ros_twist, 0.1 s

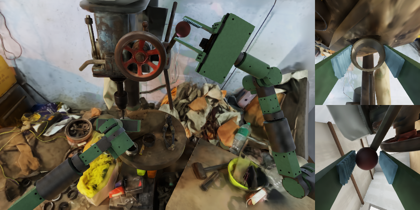R 540 121 797, 17 91 37, -27 41 -87, 43. L 652 302 362, 70 -8 -71, 11 99 0, 54. Camera 110 236 918, 77 -11 -63, -10 -99 4

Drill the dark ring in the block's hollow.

right_twist: {linear: {x: 0.003, y: 0.004, z: 0.000}, angular: {x: 0.00, y: 0.00, z: 0.00}}
right_gripper: {position: 0.029}
left_twist: {linear: {x: -0.001, y: 0.002, z: -0.030}, angular: {x: 0.00, y: 0.00, z: 0.00}}
left_gripper: {position: 0.014}
